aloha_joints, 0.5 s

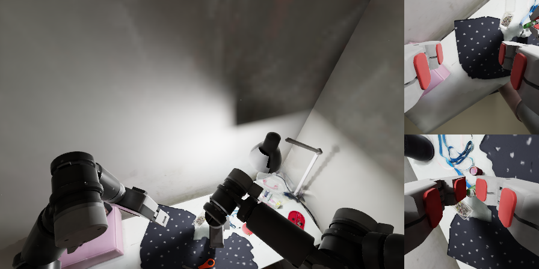R joints -60 116 51 -45 -14 79 140, 358 -79 66, 25 -10 -96, -96 6 -26, 19. L joints -104 -112 157 -116 7 133 -44, 339 171 238, 20 -6 -98, -37 -93 -1, 105. Torso joints 265. Base. Camera 77 -1 905, 69 -2 -72, -1 -100 1
[-1.809, -1.954, 2.743, -2.021, 0.115, 2.324, -0.773, 0.99, -1.048, 2.029, 0.889, -0.793, -0.243, 1.372, 2.451, 0.17, 0.265, 0.000, 0.000, 0.000]

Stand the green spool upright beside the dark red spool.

[-1.809, -1.954, 2.743, -2.021, 0.115, 2.324, -0.773, 0.99, -1.047, 2.029, 0.890, -0.767, -0.242, 1.349, 2.455, 0.18, 0.265, 0.000, 0.000, 0.000]
